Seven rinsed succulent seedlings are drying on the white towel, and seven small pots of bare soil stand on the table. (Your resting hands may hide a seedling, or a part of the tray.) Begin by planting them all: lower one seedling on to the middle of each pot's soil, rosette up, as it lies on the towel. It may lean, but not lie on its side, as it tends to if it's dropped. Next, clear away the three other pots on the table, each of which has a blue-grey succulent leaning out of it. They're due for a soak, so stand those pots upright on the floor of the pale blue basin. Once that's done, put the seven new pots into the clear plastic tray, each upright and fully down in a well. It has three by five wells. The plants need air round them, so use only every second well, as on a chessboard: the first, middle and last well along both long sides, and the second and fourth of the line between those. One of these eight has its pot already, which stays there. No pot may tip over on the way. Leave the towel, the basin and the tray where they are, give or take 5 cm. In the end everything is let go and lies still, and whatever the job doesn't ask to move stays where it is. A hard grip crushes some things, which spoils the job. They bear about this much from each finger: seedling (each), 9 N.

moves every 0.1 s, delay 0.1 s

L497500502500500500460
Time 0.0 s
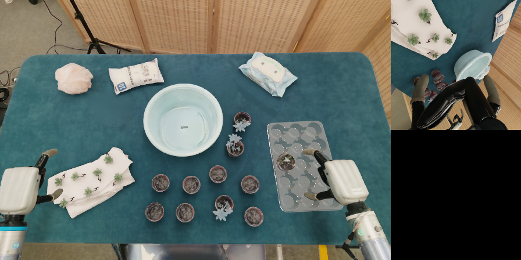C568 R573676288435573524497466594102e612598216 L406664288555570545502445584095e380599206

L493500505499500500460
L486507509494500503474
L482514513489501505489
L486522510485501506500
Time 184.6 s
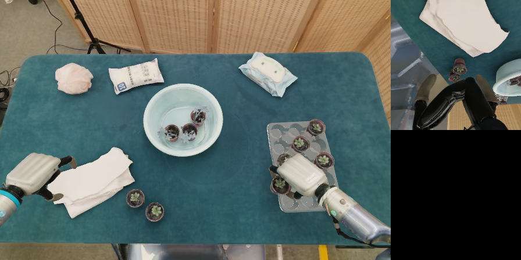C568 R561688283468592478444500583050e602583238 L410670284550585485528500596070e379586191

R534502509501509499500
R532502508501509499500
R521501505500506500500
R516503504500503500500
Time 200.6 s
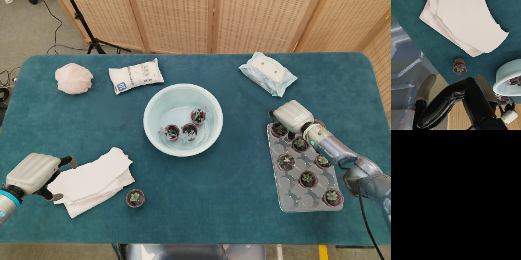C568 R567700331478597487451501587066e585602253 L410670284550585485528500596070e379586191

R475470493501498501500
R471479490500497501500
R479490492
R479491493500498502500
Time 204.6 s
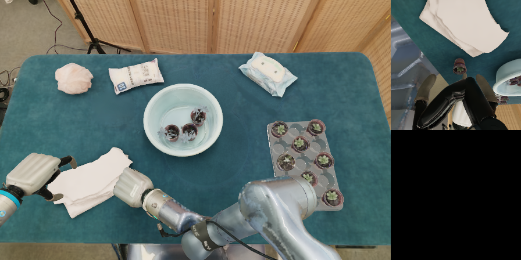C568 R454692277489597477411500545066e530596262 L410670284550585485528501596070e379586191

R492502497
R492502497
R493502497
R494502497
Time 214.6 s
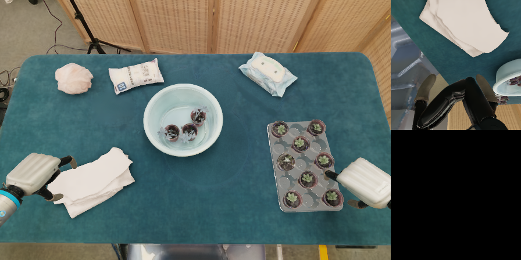C568 R591671276479596484437500578066e600571237 L410670284550585485528501596071e379586191

R517501500
R513501499
R510501499
R508501499
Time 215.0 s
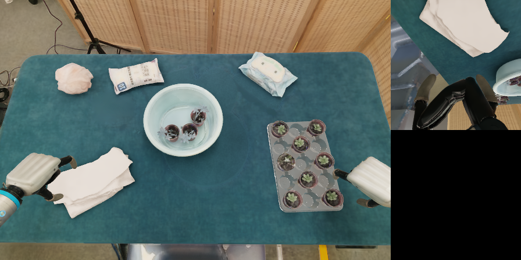C568 R597671277480597484437500578066e601573236 L410670284550585485528501596071e379586191

R507501499
R507501499
R507500499
R506500499
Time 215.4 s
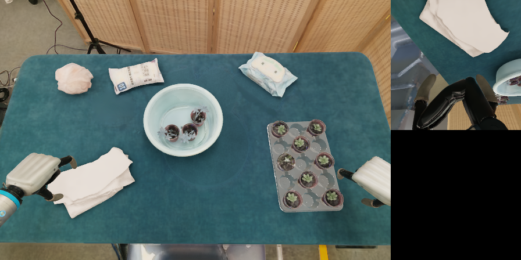C568 R600671277480597484437500578066e602575235 L410670284550585485528501596071e379586191

R503501499
R501501498
hold
hold
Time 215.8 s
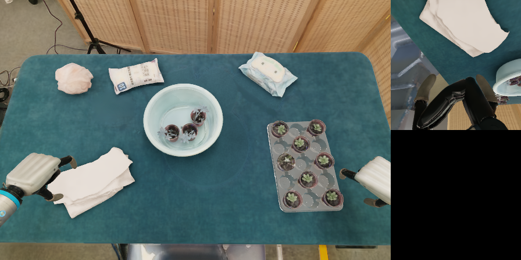C568 R601671277480597484437500578066e602575235 L410670284550585485528501596071e379586191

hold
hold
hold
hold
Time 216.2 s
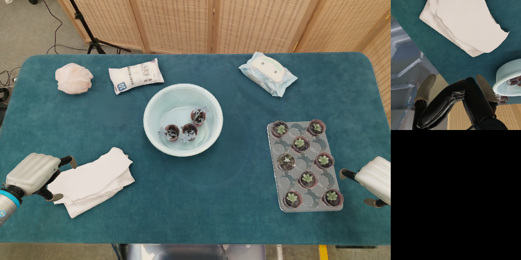C568 R601671277480597484437500578066e602575235 L410670284550585485528501596071e379586191

hold
hold
hold
hold
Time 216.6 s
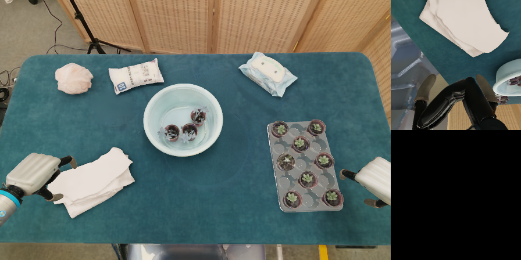C568 R601671277480597483437500578066e602575235 L410670284550585485528501596071e379586191

hold
hold
hold
hold
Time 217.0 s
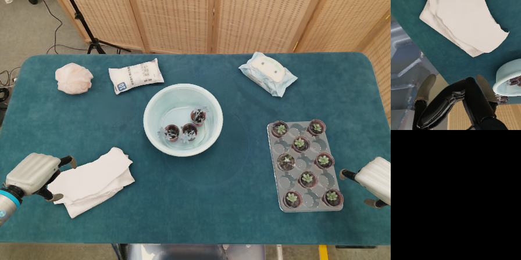C568 R601671277480597483437500578066e602575235 L410670284550585485528501596071e379586191

done
